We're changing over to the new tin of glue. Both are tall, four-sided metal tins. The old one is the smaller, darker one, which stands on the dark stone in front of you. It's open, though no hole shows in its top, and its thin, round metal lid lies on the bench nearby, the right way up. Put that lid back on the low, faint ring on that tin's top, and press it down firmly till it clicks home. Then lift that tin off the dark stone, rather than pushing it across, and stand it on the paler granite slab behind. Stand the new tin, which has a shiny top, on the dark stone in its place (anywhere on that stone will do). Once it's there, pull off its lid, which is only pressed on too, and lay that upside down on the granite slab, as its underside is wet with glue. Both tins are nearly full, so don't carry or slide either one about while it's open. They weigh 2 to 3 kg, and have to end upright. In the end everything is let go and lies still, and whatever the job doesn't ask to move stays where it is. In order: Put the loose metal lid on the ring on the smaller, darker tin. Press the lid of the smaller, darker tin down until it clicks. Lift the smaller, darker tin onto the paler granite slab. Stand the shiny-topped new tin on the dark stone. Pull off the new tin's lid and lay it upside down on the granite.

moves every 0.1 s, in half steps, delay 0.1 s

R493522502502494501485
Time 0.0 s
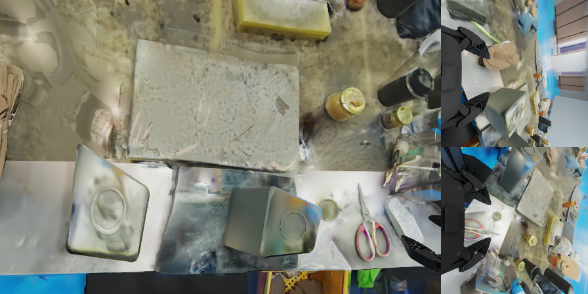C569 R664669247474584548590503543093e654644150 L443666235525558578595501469092e485647128

R488544506503488502485
R480578510506482505488
R473600512508476506494e465506470
R467612510507476508500e485494471
R473612502504474505500
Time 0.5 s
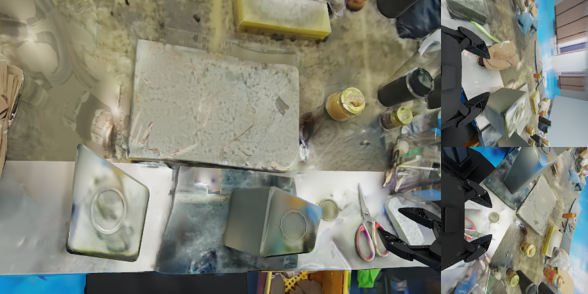C569 R660682251466580549583502555078e647647147 L443666235525558578595501469092e485647128

R471614505505474506500
R471614508505476506500
R474598508505480506500
R478580508504482505500e524498524
R485558506502486504500e525496520
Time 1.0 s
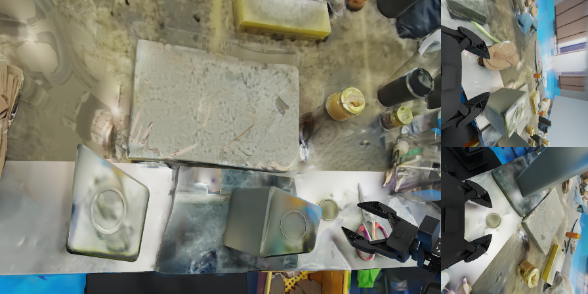C569 R652712253451576544567500574078e646648148 L443666235525558578595501469092e485647128

R488544503502488501500
R492522504
R498508503
hold
hold
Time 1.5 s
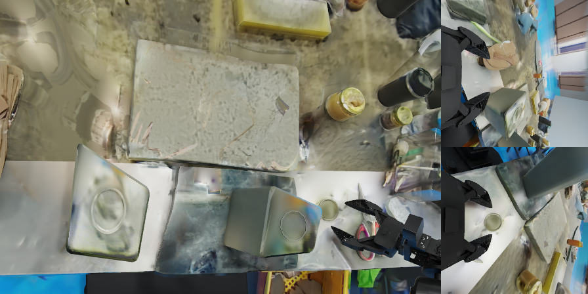C569 R650719253448575541562500579078e649648151 L443666235525558578595501469092e485647128

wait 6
R499502502
R498504503
R498506503
R498506503
R498504503
R498504503
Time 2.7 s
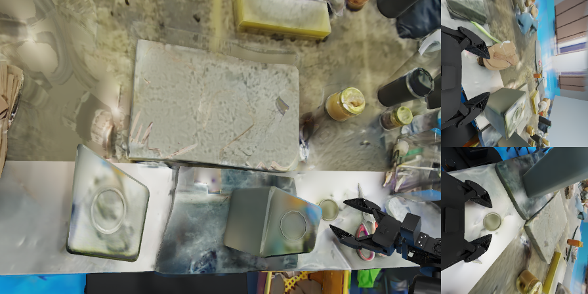C569 R650720254448574541562500579078e649648152 L443666235525558578595501469092e485647128

R499504502
R499506502
R498506503
R498504503
R498504503
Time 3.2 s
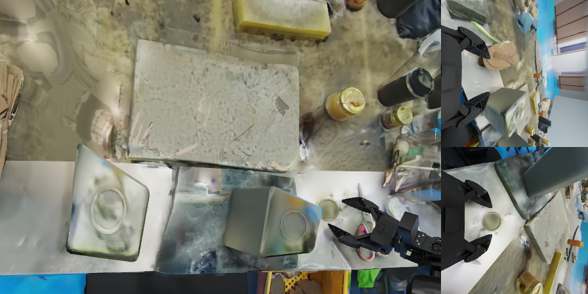C569 R649721255448574541562500579078e649649153 L443666235525558578595501469092e485647128

R499506502
R498506503e507496501
R498506503e508496499
R497504498
R498506496
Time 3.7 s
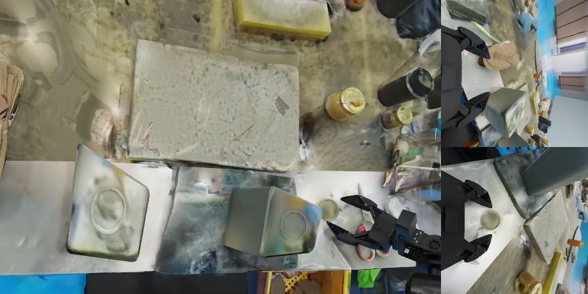C569 R649722256448574542562499579078e650648154 L443666235525558578595501469092e485647128

R498506499
R497508500
R496506502
R496504502
R498504503
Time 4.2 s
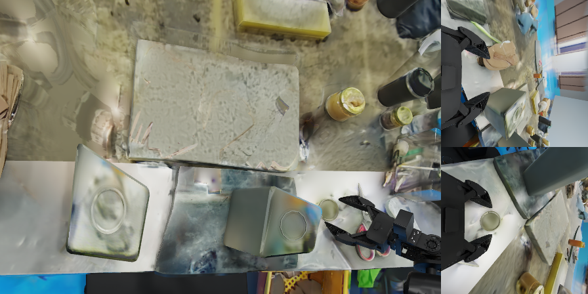C569 R648723256448575541562500579078e650648154 L443666235525558578595501469092e485647128

R498506503
R498506503
R499504502
R500504500
R500506500
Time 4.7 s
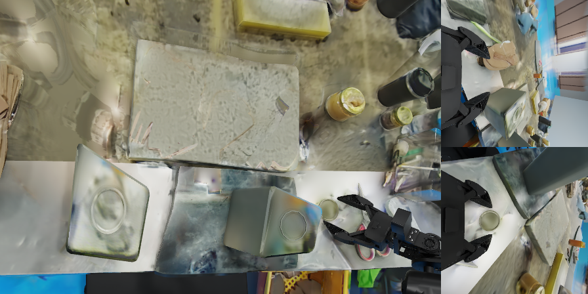C569 R648724257448574541562500579078e650649155 L443666235525558578595501469092e485647128

R498506499
R498506499
R500506500
R500508500
R500506500
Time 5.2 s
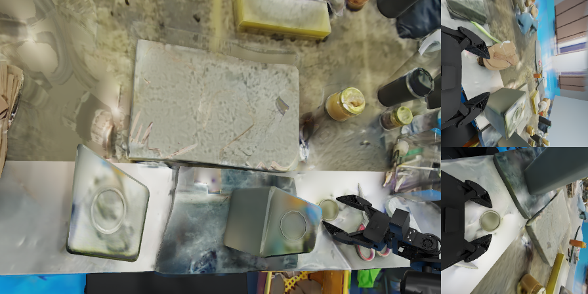C569 R648725257448575541562500579078e650649155 L443666235525558578595501469092e485647128

R500506500
R500508497
R500500500
R500500500500500500500
hold
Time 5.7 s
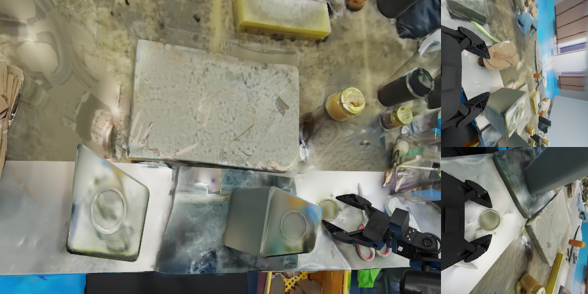C569 R648726258447574542562499579078e650649156 L443666235525558578595501469092e485647128

hold
hold
hold
R500500500500500500473
R500498500500500500473
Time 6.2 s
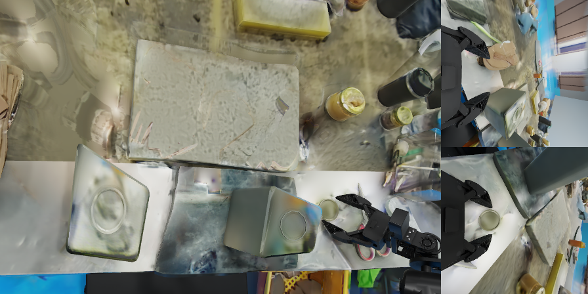C569 R647726258447574542561499579078e650649156 L443666235525558578595501469092e485647128

R501500498500500500478
R502500494498500499488
R502500494498500499488
R501500496500500500488
R502492497
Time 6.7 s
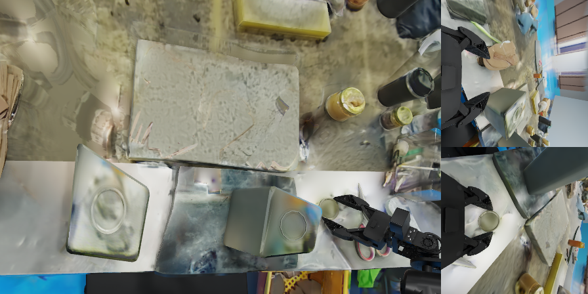C569 R647725258447574542561499579064e650649155 L443666235525558578595501469092e485647128

R502484497
R500468497
R498458499
R500472500
R500490500
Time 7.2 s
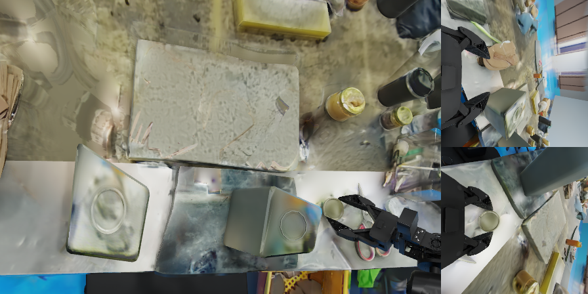C569 R648719258447574542561499579064e650648153 L443666235525558578595501469092e485647128

hold
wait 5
R498482499 L523484510501510498491
R498464499 L544470521501520498491
R498436499 L579450538504536498493
R498420499 L603438550505546496500e424486522
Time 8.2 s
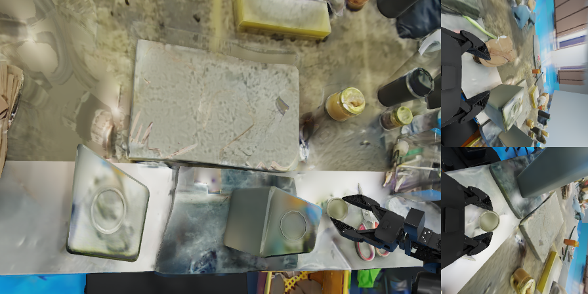C569 R647713257447574541561500579064e651647152 L450662238534557575591500459086e480646129

R491414495501496498490 L618452556505554496500e416486536
R482414491501494498490 L621472556504556498500
R471418482501490498490 L627486558504558495500
R466422479501488498490 L627494558502560497500
R463426476501488498490 L628498556502560497500
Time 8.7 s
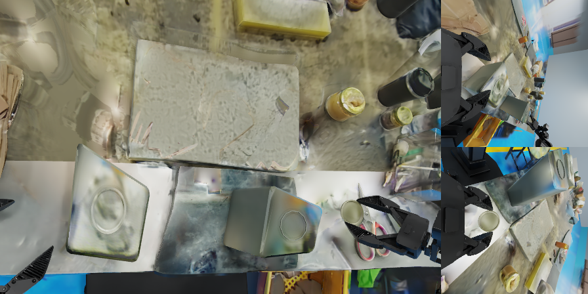C569 R643694255445574539558500581064e652644148 L477653250564553556566499425084e463645140

R463426476501488498490 L630496555502560497500
R461426475500488500490 L628500554501560496500
R461426475501488498490 L626502552501560496500
R463426476501488498490e533470493 L627516545500560497500e488478653
R463426476501488498490e541464496 L629528539500562497500e518482656
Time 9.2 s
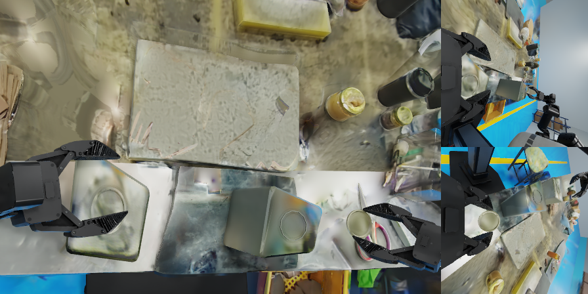C569 R632673247441574532548500588064e656641145 L513653266587548511512500401084e451641176

R464430475500488497490 L628540534497562498500
R458428475501488498490 L631544530497562498500
R447436487503486500490 L634544530498562496500
R436444498503482500490e554472544 L630542532498560496500e632460650
R434466507501482498490e556468551 L613536527497550498500e625436632
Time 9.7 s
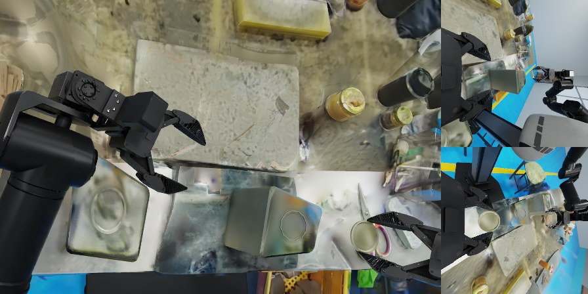C569 R620655241437574525538501592064e664636149 L545663273581545462457500410084e469638214

R446486511502486497490 L592532525497542500500
R454494510501488498490 L565526517499532502500
R464496510500490500490 L545524514502520507500e633404570
R481498508 L513524510503508512500e584444532
R495500504 L492522504502504514500
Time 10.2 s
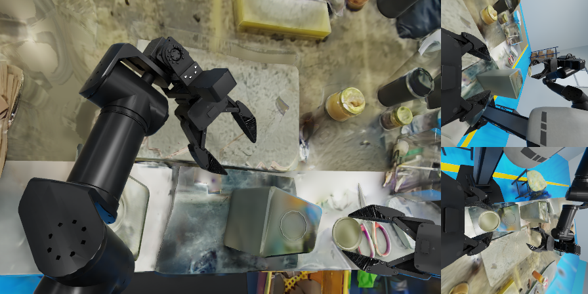C569 R609652243436575518528501596064e672632160 L565666277569540440434503425084e498619238

R502500504e505492496 L490514500501502508500
R502500504e505492496
R503500502
hold
hold
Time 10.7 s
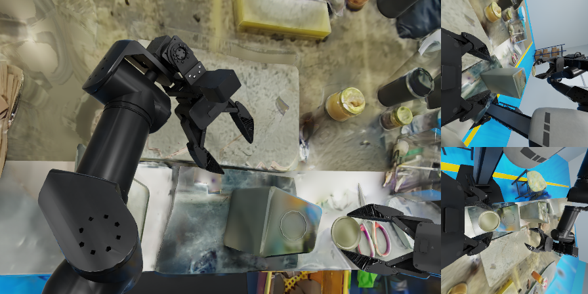C569 R608652243436574518528501596064e673631161 L564669278566545440432500426084e502617239

hold
R486504505 L506504492
R472506506 L511506486
R448508505 L515512471
R434510507 L519516462
R427512506 L521518456498504499500
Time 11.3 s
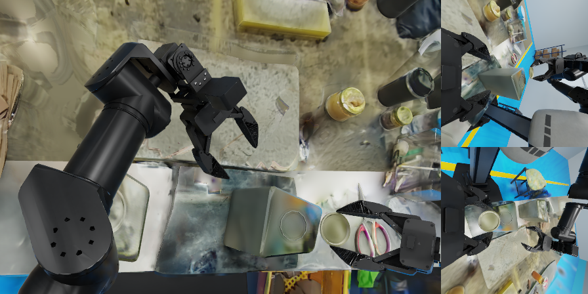C569 R603654245436575519529501596064e674631164 L567670276566545440433501426084e495617239

R427512506 L522518459
R438514505 L520516465
R449516504 L514514468
R466518501 L511512476
R477518500 L509510482
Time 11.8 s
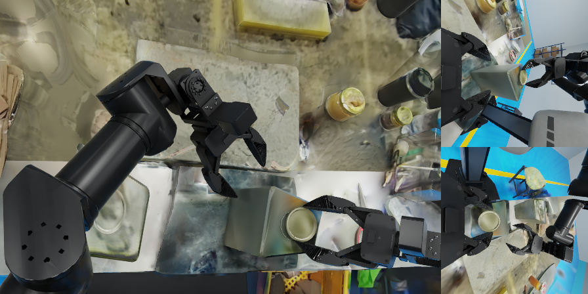C569 R587658247436575519528500596064e672635179 L572673267566544439432501427084e488619237

R492512501 L503506492
R497504500 L500502497
hold
hold
hold
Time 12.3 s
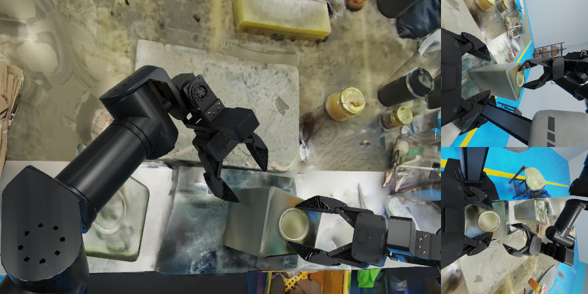C569 R585660247436574518528501596064e671636180 L573674264565544439431501427084e487620236

R500500500501502498514
R500498500501502498510
R500492500502500501508
R500488500
R501486498
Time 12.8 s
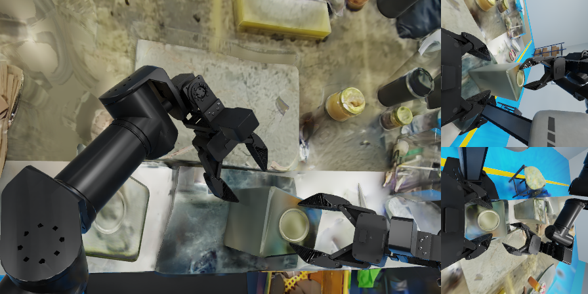C569 R585660248436574519528500596073e671636180 L573674264566544439432500427084e487620236

R500480497
R498484499
R498492499e504492511
Re505494506
hold
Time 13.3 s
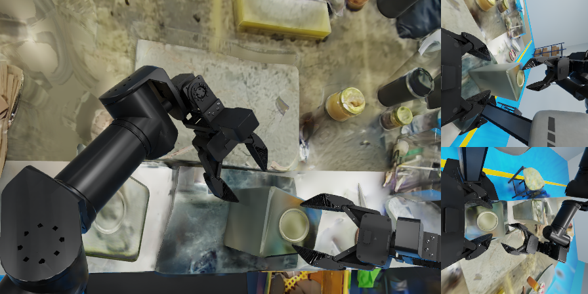C569 R584657247435574519528500596073e671636182 L573674264566544439432500427084e486620236

hold
hold
hold
hold
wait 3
R503502500500500500460
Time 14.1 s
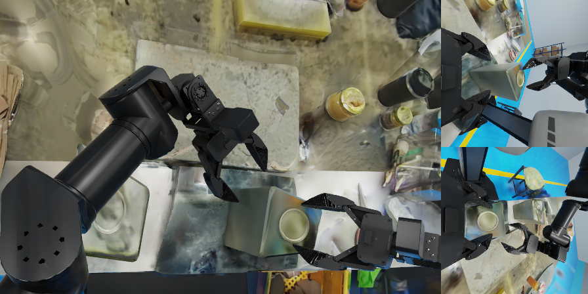C569 R585657247436574519528500596073e672635182 L573674264566544439432500427084e486620236

R507506501500500500460
R507508501498500499460
R507512501498500499473
R506510499500500500485
R507512498500500500493
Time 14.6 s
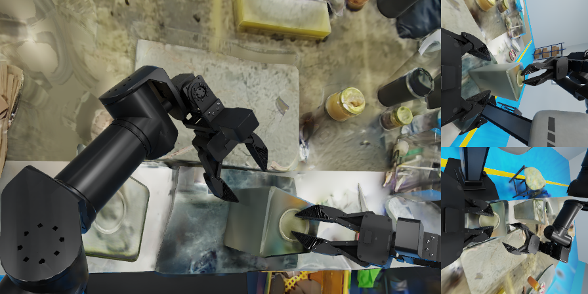C569 R586658247436574519528500596025e673635180 L573674264566544439432500427084e486620236

R507512498
R510516497e512484481
R511520496e515482481
R515522494
R516526492494504498500
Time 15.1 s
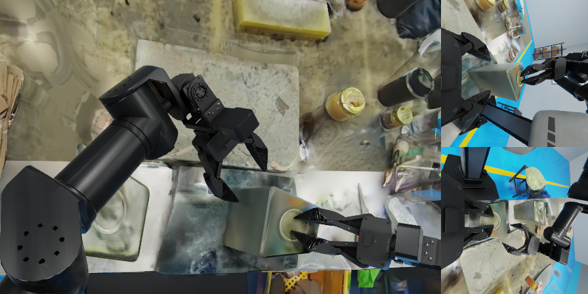C569 R586659247435573520526497596021e674632176 L573674264566544439432500427084e486620236

R517530491492504497500
R515528491491504498500
R515528491490506497500
R515528491490506497500
R515528491490506497500
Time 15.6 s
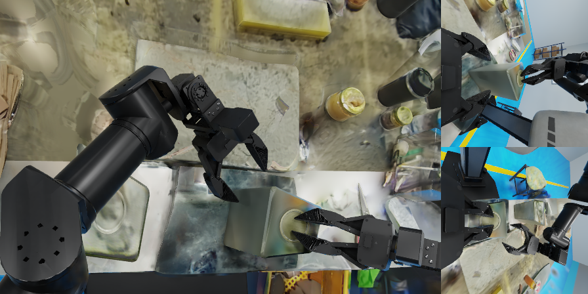C569 R586659247434572521526495597021e675632173 L573674264566544439432500427084e486620236

R515528491490506497500
R515528491490504497500
R515528491490504497500
R515528491490506497500
R516528492490506497500
R516528492488504496500
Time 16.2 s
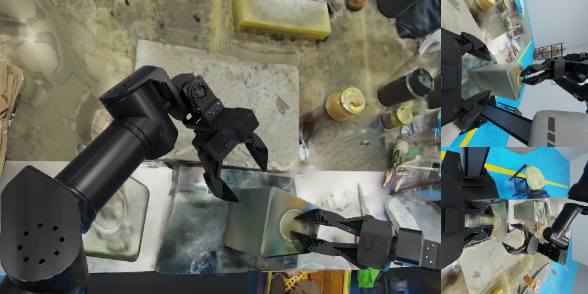C569 R586659247434572521526495596021e675632172 L573674264566544439432500427084e486620236

R515528491488504496500
R515528491490506497500
R515528491490506497500
R515528491490506497500
R515528491490504497500
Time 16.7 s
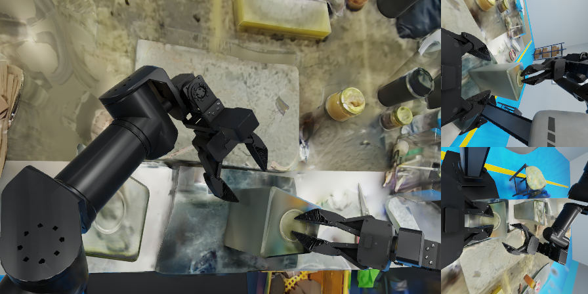C569 R586659247434572521526495596021e675632173 L573674264566544439432500427084e486620236

R515528491490504497500
R515528491488506496500
R516528492488506496500
R515528491490504497500
R515528491490504497500
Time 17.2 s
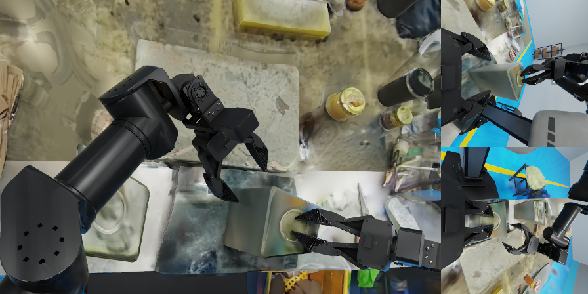C569 R586659247434572521526495596021e675632173 L573674264566544439432500427084e486620236

R516528492490504497500
R516528492488506496500
R516528492488506496500
R515528491490504497500
R515528491490504497500
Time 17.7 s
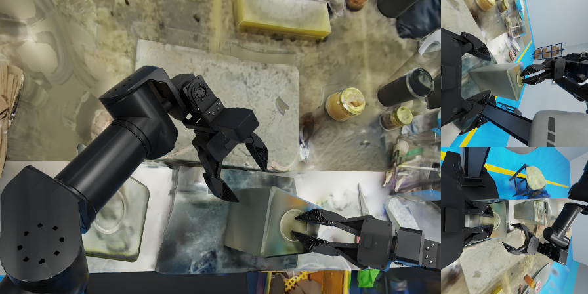C569 R586659247434572521526495596021e675632173 L573674264566544439432500427084e486620236

R515528491490506497500
R516528492490506497500
R516528492488506496500
R516528492488504496500
R513528493490504497500
